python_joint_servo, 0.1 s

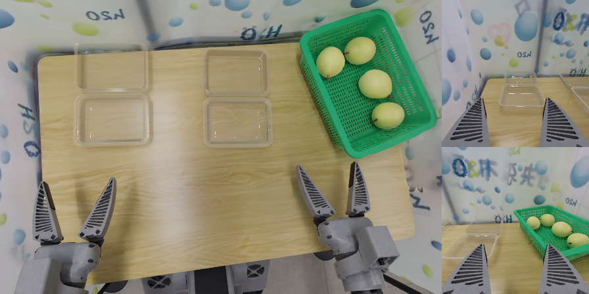R joints -129 3 8 -163 6 -17 5, 336 -264 155, 92 -1 -39, -2 -100 -1, 119. L joints 128 -3 -8 -163 -5 18 -6, 339 256 157, 92 -1 -39, -1 -100 0, 119. Base. Camera 336 28 712, 11 -11 -99, -7 -99 10
right.servo_j([-2.249, 0.057, 0.144, -2.844, 0.109, -0.301, 0.081])
right.gripper.move(0.119)
left.servo_j([2.236, -0.060, -0.143, -2.845, -0.089, 0.308, -0.111])
left.gripper.move(0.119)
base.move(0.000, 0.000, 0.000)

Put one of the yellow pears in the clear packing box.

base.move(0.008, 0.006, 0.000)
